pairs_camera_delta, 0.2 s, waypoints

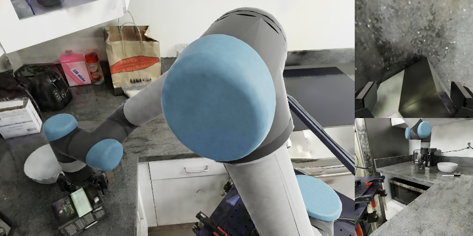R -287 245 723, 0 79 62, 100 -5 6, 75. Camera 723, 0 -74 -67

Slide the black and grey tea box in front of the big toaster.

position x=-14 y=+22 z=-18 rotation rx=-0.4 ry=+0.9 rz=+0.3
